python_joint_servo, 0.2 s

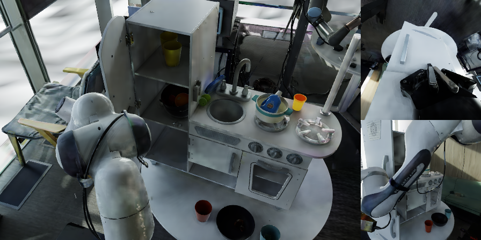R joints 43 29 4 -104 -47 117 126, 526 353 -118, 36 -47 -80, 80 60 1, 0. Camera -215 -183 853, 68 26 -69, 36 -93 0
arm.servo_j([0.743, 0.507, 0.068, -1.809, -0.827, 2.045, 2.205])
arm.gripper.move(0.000)

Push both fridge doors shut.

arm.servo_j([0.636, 0.300, 0.024, -2.116, -0.988, 2.335, 2.049])
